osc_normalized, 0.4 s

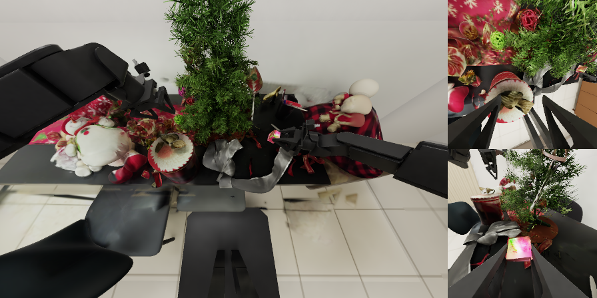R 518 -191 134, 34 93 -13, 94 -35 -4, 35. L 518 217 267, 18 -34 -92, -1 -94 34, 69. Base. Camera 220 22 559, 49 0 -87, 0 -100 0

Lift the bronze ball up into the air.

[0.156, -0.038, -0.105, -0.163, 0.050, -0.153, 0.40, 0.236, 0.210, -0.079, 0.157, -0.001, 0.100, -0.40, 0.000, 0.000, 0.000]
